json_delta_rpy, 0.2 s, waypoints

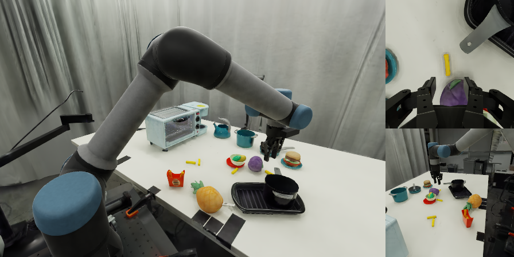R 737 -55 97, -1 0 -100, -99 14 1, 44. Camera 30 -385 509, 57 74 -36, 79 -62 -1

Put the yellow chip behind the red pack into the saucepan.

{"arm": {"position": {"x": 6.2, "y": 5.8, "z": -12.3}, "rotation": {"roll": 0.2, "pitch": -0.4, "yaw": 4.2}}}
